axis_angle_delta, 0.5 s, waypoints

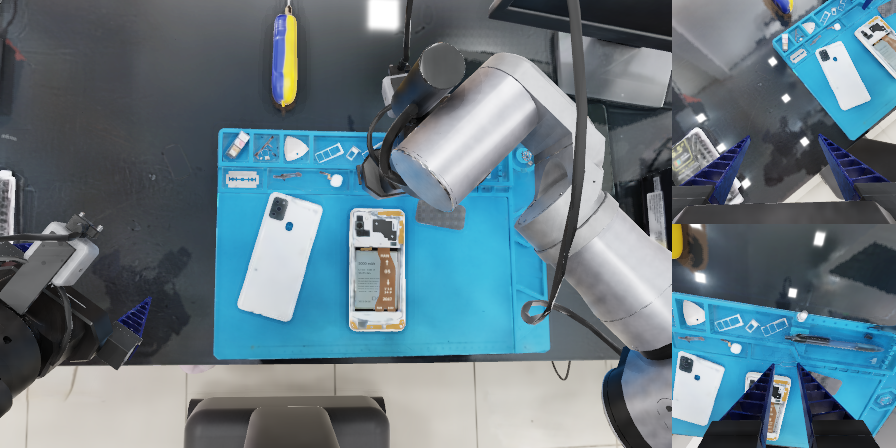R 426 -142 27, 10 2 -100, 19 -98 0, 33. L 301 202 83, 42 -31 -85, -58 -81 0, 103. Camera 301 11 693, 10 -11 -99, 1 -99 11

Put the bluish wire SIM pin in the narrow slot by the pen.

right position: -0.4 -3.0 -0.2; rotation: -0.03 0.01 -1.00 6.1; gripper: 3.1
left position: 0.0 0.0 0.0; rotation: -0.41 -0.12 -0.90 0.5; gripper: 10.3
